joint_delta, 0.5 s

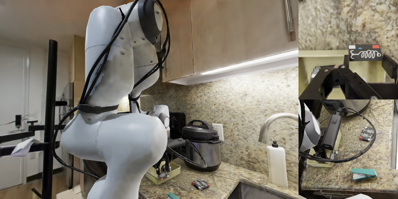R joints 35 -2 -4 -158 1 157 -58, 333 204 64, 0 1 -100, -100 3 0, 55. Camera -100 -287 404, 59 80 6, 81 -59 -4

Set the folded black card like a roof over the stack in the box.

R495447498551496398474497
